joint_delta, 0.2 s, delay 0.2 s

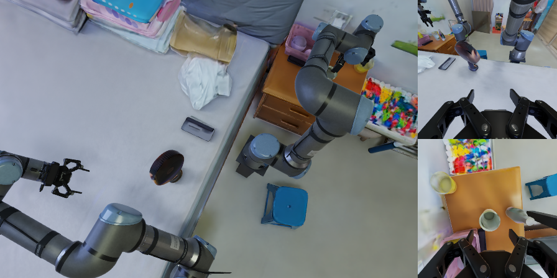R joints -178 -105 -99 -67 90 92, -113 -914 161, 0 0 -100, 0 100 0, 87. L joints -87 -132 -44 -141 79 170, 560 190 258, -71 -23 -67, -31 95 0, 88. Camera 71 23 1341, 14 -22 -97, -86 -52 0

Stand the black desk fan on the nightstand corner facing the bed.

R500500500500500500501 L504504499502499499500
